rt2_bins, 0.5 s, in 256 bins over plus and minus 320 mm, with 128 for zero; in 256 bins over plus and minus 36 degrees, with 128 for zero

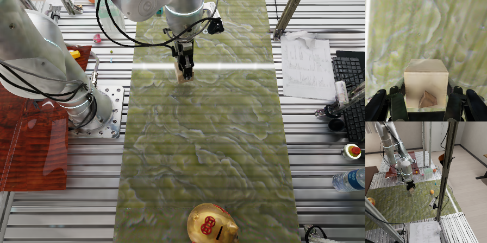R 354 135 89, 1 0 -100, 27 -96 0, 60. Camera 355 -355 830, -1 36 -93, 100 1 0

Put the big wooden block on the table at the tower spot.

0 151 91 114 128 129 127 201
